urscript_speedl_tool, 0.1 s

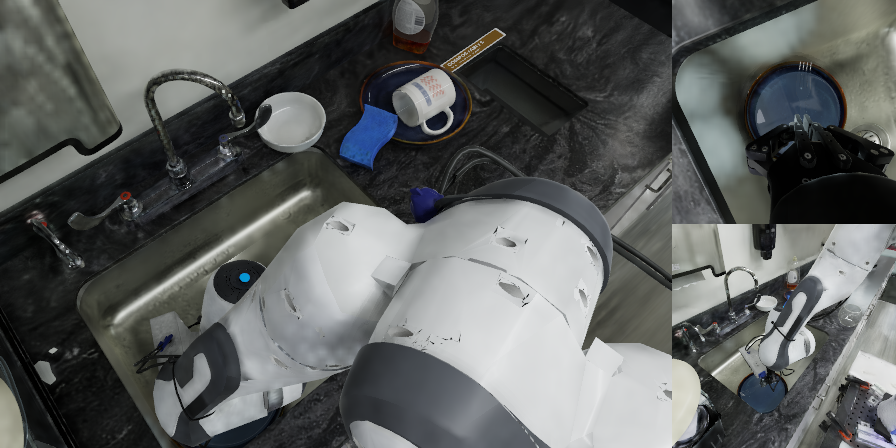R -192 922 242, -24 97 -9, -30 2 95, 11. Camera 855, 0 86 51, 100 0 0

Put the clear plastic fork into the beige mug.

speedl(in_tool([0.004, 0.002, -0.004, 0.00, 0.00, 0.00]), a=5)
rq_move(255)
